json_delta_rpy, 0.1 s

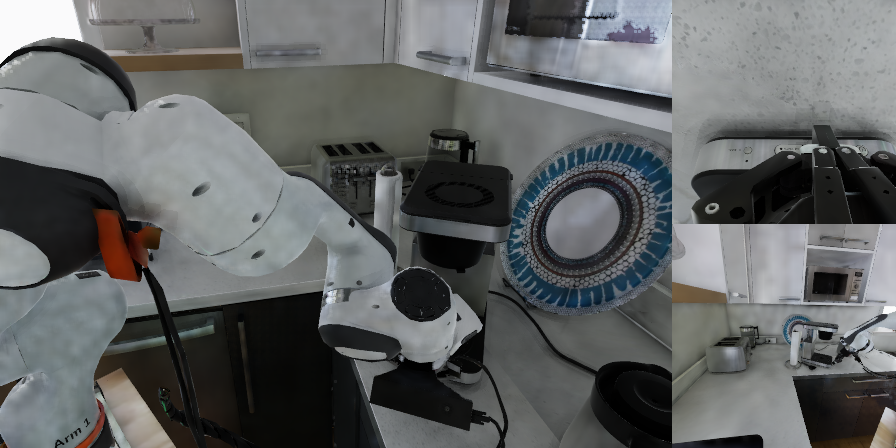R 510 -275 25, 45 22 -87, -44 90 0, 0. Camera 11 -573 610, 62 65 -44, 72 -69 -1

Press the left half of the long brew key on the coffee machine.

{"arm": {"position": {"x": -5.1, "y": -2.6, "z": 1.6}}}
